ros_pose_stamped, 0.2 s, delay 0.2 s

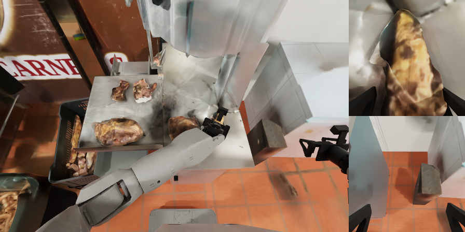R 413 -500 233, 76 3 -65, 4 -100 0, 89. L 532 -144 119, 53 -28 -80, -45 -89 1, 73. Base. Head 0 61. Camera 160 59 890, 49 0 -87, 0 -100 0
right_pose: {position: {x: 0.4130, y: -0.5004, z: 0.2333}, orientation: {x: -0.907, y: -0.016, z: -0.420, w: 0.009}}
right_gripper: {position: 0.0891}
left_pose: {position: {x: 0.5323, y: -0.1442, z: 0.1185}, orientation: {x: 0.924, y: -0.216, z: 0.305, w: 0.078}}
left_gripper: {position: 0.0730}
base: {forward: 0.0000, left: 0.0000, turn_left: 0.000}
head: {pan: 0.000, tilt: 1.058}

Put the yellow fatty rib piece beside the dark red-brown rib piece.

right_pose: {position: {x: 0.4128, y: -0.5002, z: 0.2333}, orientation: {x: -0.907, y: -0.017, z: -0.420, w: 0.010}}
right_gripper: {position: 0.0889}
left_pose: {position: {x: 0.5318, y: -0.1348, z: 0.1449}, orientation: {x: 0.928, y: -0.218, z: 0.295, w: 0.068}}
left_gripper: {position: 0.0328}
